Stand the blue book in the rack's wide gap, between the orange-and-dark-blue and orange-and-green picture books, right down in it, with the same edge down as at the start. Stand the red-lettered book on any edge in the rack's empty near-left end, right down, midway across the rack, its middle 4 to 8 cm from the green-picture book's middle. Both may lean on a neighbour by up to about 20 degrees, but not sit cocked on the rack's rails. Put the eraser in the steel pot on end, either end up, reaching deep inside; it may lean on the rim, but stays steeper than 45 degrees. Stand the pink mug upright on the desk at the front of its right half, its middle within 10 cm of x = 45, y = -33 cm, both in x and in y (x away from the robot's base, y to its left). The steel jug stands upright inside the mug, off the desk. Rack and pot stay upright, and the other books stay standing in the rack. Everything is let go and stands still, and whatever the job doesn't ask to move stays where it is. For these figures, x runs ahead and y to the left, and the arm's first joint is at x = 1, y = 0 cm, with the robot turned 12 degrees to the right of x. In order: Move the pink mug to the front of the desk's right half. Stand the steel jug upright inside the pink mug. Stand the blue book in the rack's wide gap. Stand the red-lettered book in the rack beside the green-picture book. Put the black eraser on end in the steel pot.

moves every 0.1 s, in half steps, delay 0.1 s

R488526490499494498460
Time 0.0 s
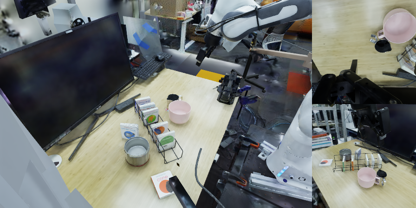C540 R557616470484596523437508422084e650530371

R477552479496488493460
R466570472496484491460
R457582469496480491469
R452586470496478491479
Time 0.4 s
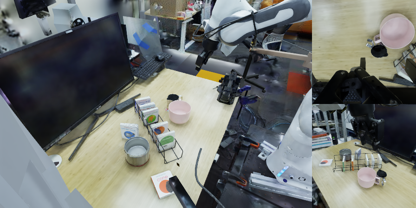C540 R555622466486597520441508420056e648530373

R456582473496476491489
R456582473496476491500
R454582473494476490500
R454580473494478492500
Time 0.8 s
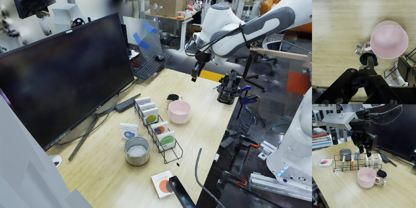C540 R549636461491598516451510414040e640529378

R452582472494478492500
R449582473494476492500
R449580473494478492500
R447580473494478492500
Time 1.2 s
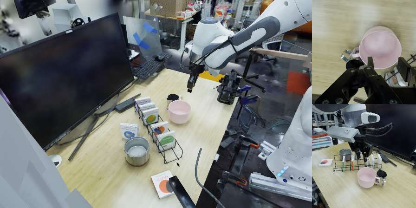C540 R544649455495599513460510409040e632530383

R445578474494478492500
R444574478493478494500
R454554487495484496500
R457546490495486496500
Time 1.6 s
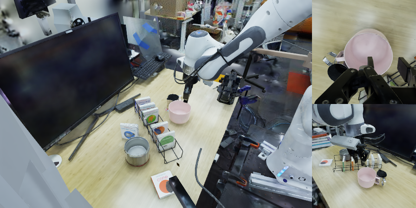C540 R539660451499599510469509405040e623532387

R463538492496488499500
R463532492496488499500
R465530490496490499500
R469526493496490499500
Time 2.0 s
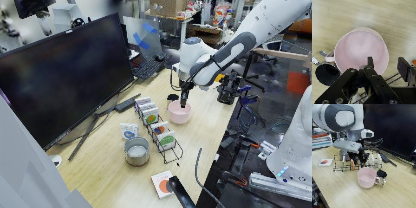C540 R537665449501600509474509404040e618534390

R471522494498492501500
R472518496498492501500
R474516497498492501500
R474516497498494501500
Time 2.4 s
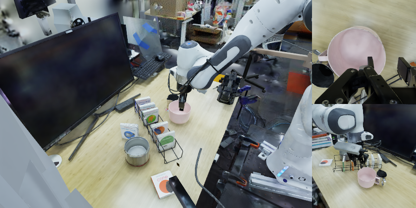C540 R535669448502600508477508403040e615535391

R474514497498494501500
R476510497498494501500
R480506499
R481502501
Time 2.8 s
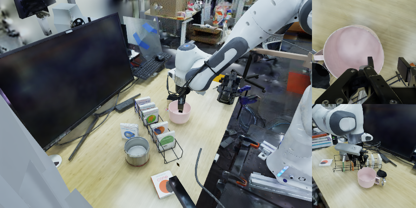C540 R534670447503600507478508403040e613536392

R483500502
R483498502
R483498502
R485498500
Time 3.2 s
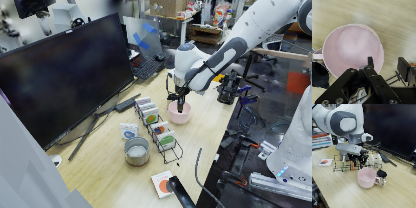C540 R533670447503600507479508402040e613536392

R490500499
R496502499
R498502499
hold
